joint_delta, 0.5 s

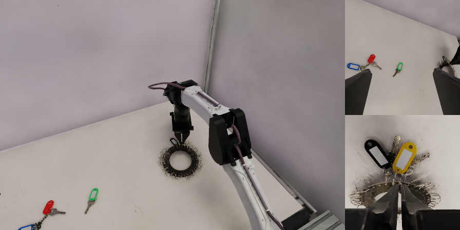R joints 1 148 139 -74 5 23, 493 -301 44, 14 -8 -99, -39 -92 2, 6. L joints -5 44 51 -16 6 -30, 293 246 322, 96 -19 -20, -6 -87 50, 86. Camera -33 0 714, 67 -33 -66, -44 -90 0

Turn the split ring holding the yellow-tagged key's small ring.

R554522525489460300494
